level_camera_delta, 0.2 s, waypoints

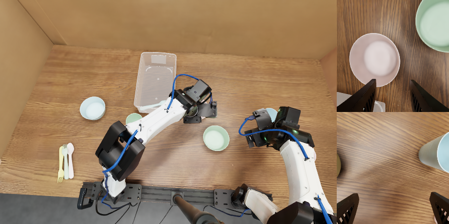R 383 742 211, 6 94 34, 95 -16 28, 93. L 129 741 294, 34 92 18, 0 19 -98, 42. Camera 862, 1 92 38, 100 -1 0

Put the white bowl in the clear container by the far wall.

R553486475520548512501 L526528498501506500501
